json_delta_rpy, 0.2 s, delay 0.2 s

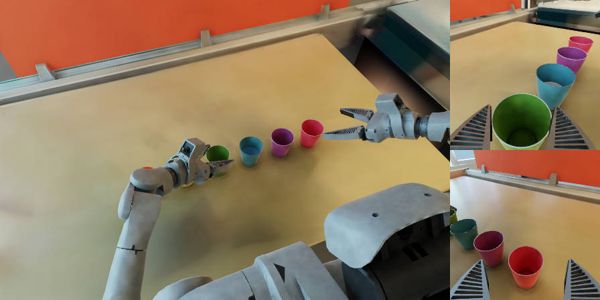R 453 -344 151, 71 47 -53, 55 -84 0, 118. L 507 32 81, 46 -71 -53, -84 -54 0, 88. Camera -57 209 903, 56 -20 -80, -34 -94 0

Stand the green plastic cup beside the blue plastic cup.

{"right": {"grip": 1.00}, "left": {"grip": 0.39}}
